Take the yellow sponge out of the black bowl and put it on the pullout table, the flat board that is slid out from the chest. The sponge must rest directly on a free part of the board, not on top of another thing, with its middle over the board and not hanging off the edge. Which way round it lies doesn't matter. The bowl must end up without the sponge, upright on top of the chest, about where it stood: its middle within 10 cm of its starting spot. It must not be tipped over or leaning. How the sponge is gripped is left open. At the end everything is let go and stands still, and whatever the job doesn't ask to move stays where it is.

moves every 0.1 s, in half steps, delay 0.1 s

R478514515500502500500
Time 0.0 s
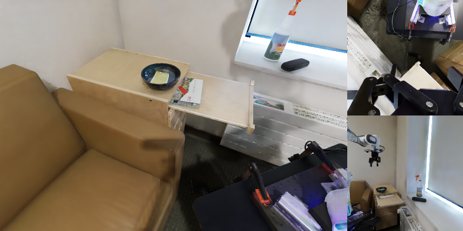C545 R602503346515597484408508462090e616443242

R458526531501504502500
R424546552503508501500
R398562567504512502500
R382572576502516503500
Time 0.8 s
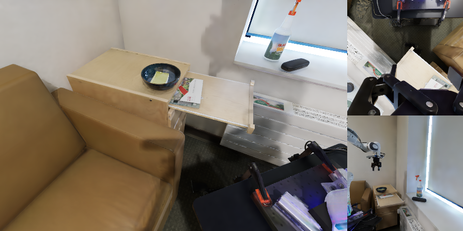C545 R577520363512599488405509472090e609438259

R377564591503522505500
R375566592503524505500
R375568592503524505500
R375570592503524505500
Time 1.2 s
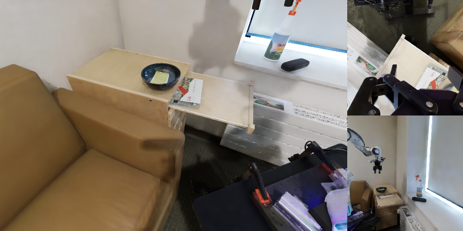C545 R563530373510599490402508480090e603437272

R375572592503524505500
R375574592503524505500
R375576592503524505500
R375578592503524505500
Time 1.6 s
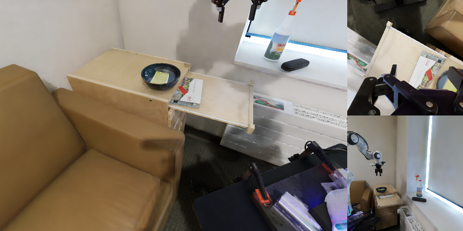C545 R544543387507600493401506492090e594440290

R377580591503524505500
R378582592503524505500
R380584593505522504500
R381586595505522504500
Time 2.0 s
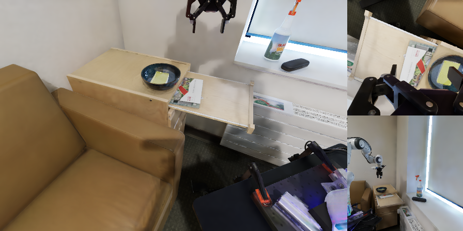C545 R529554396503600495400503501090e587446304

R383588594505520502500
R386592595505520502500
R389596595506518499500
R391602596506516499500
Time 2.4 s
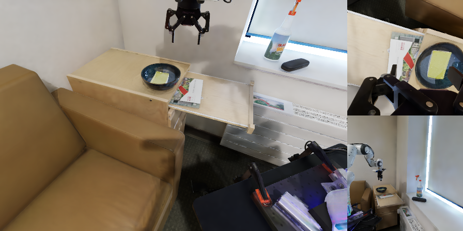C545 R513567406500600497401500511090e577458317

R396606596506514499500
R409600591505510497500
R421594584505508497500
R440576569504504495500
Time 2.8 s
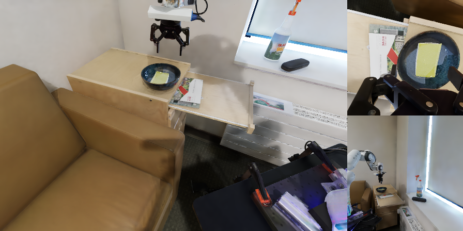C545 R497584417498600498401498517090e567475328

R455560555502504496500
R474532540502502495500
R487512530502502495500
R496498521502502495500
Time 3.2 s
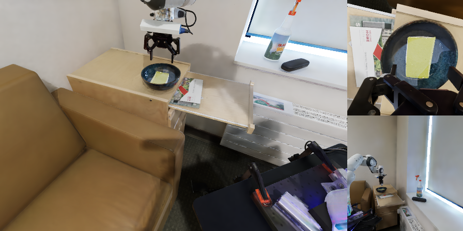C545 R492593422497600499402498517090e563487333

R500492516502502495500
R501492511501502493500
R503494510501502493500
R502498508502502495500
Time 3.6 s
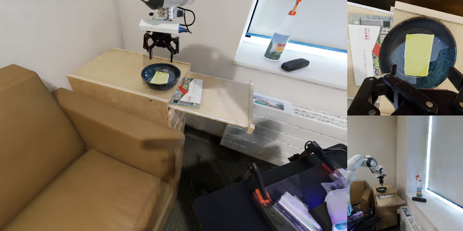C545 R492592423498600499402498518090e562489333

R501502506
R502504503
R501502502
hold
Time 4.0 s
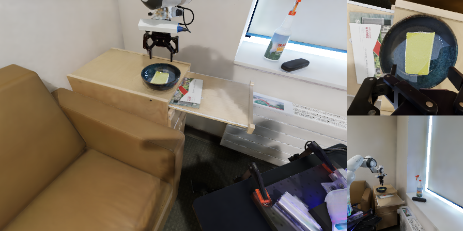C545 R492592424500600500402500518090e562490334

hold
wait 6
R497522499
R495544503502500499500
R493574504504500500500
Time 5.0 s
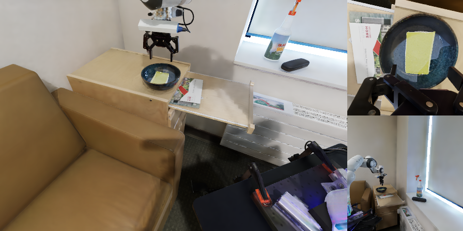C545 R492592424500600499402500518090e561491334

R491594508509500500500
R491590512510500501500
R493586511507500501500
R493578511
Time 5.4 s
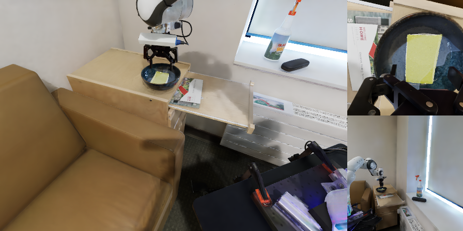C545 R492604424502600501402502518090e560496335

R492564514
R491554517505500504500
R491542517505500504500
R490534515505500504500
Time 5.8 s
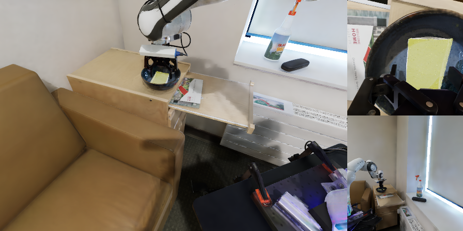C545 R492615423502600501402502518090e559502335

R490522515505500504460
R490512515505500504460
R492506514504500502460
R491504512504500502460
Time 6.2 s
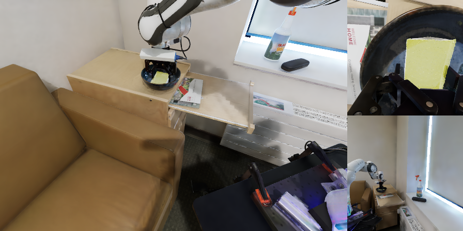C545 R492617424502600501402502518074e558504336

R493506511504500502460
R493508508504500502460
R497508506503500501460
R498506504503500501460
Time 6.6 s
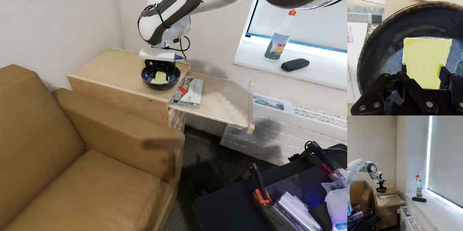C545 R491617425501600502402501518059e558505336

R499504503
R499504503
hold
hold
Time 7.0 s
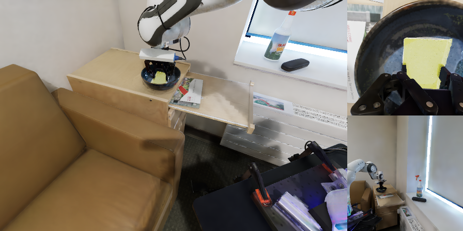C545 R490617425501600503402500518059e558505336

R502496499
R502490499
R502474499
R502456499
R503418498
R505382497
R527356491
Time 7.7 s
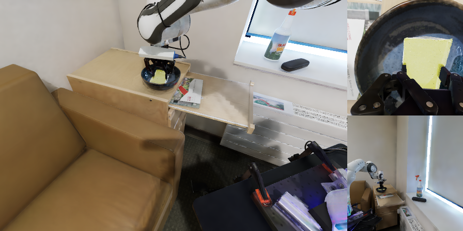C545 R489613427500600505402499518059e558503336

R554346481495500496490
R556384473493500495490
R551426464491498496490
R540464461489498497490
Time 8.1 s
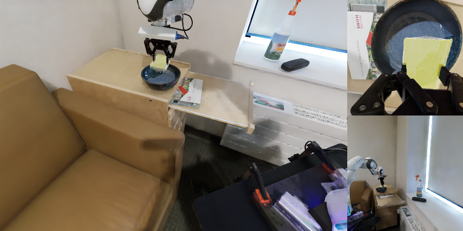C545 R491595430499600508402498520059e560494334

R530486460489496497490
R523492464489496497490
R519488469492496498490
R516484472493496499490
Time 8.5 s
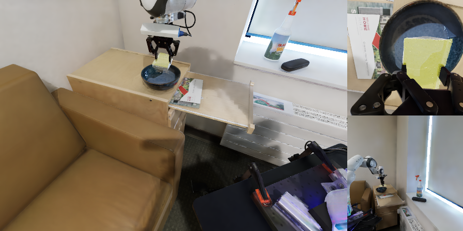C545 R494594428501600506402499520059e561490333

R515486473493496499490
R510494478493498499490
R505502484
R498508492
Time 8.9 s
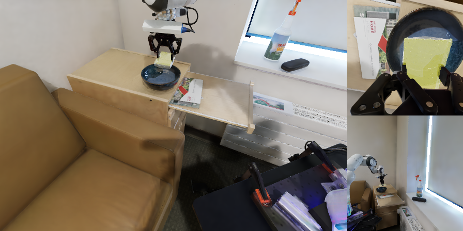C545 R496591425502600504402501518059e563486332

R495510498
R494506501
R494504506
R495502507
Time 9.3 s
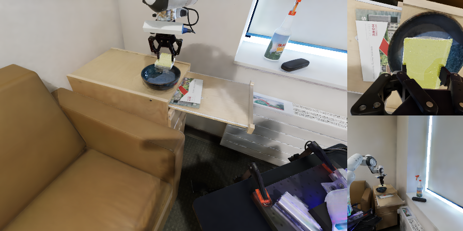C545 R496592424501600502402501518059e563485332

R495502507
R495502507
R495502507
R495502507
R495502507
R525500507
R556498505
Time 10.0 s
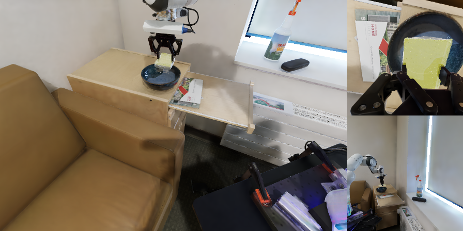C545 R496592424501600502402501519059e563485332

R559496503
R580494496
R591488485
R601484479
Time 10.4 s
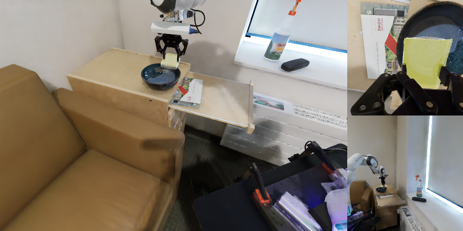C545 R505593428501600503402500519059e567483333

R580484475
R585486472
R589490470
R601492471
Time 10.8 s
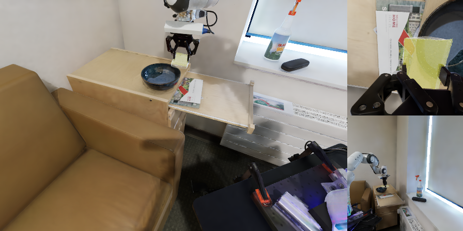C545 R516593428500600502402500519059e572478333

R584492473
R586494474
R591498474
R601502475
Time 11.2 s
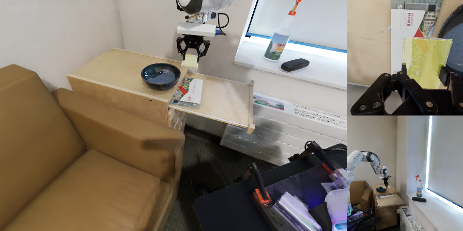C545 R526593428500600502402500519059e576474332

R582498474
R585502475
R586506474
R597512473
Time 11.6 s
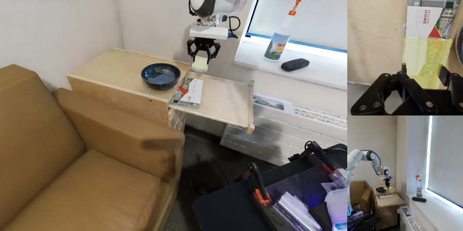C545 R538595428500600502402500519059e580471332

R577508474
R580514475
R580518475
R589526475
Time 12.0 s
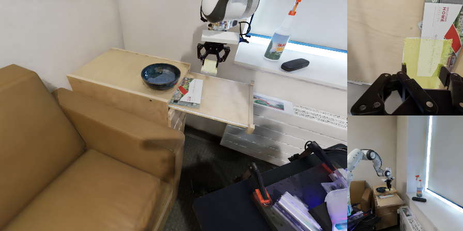C545 R549599427501600502402500519059e584469333

R571518476
R570526477
R566536479
R572548480
